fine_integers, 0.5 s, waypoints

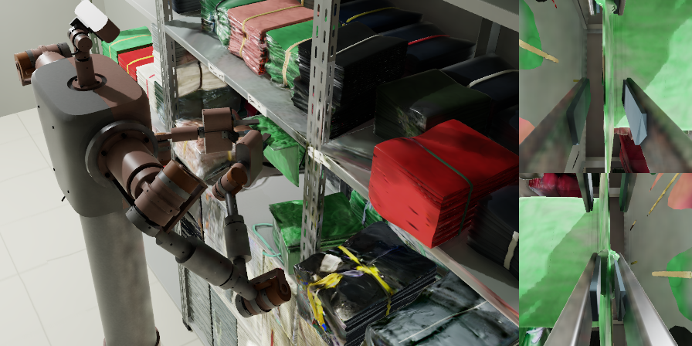R 505 7 343, 84 54 0, 0 0 100, 9. L 512 82 343, 93 -37 1, 1 0 -100, 28. Camera -386 -1361 1378, 44 69 -58, 84 -54 0
50528,719,34346,8823,16213,16132,947,51200,8224,34349,-9962,14826,-14874,2797

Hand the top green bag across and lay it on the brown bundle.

50508,542,34216,8869,16223,16131,0,51200,8218,34318,-9971,14822,-14872,0
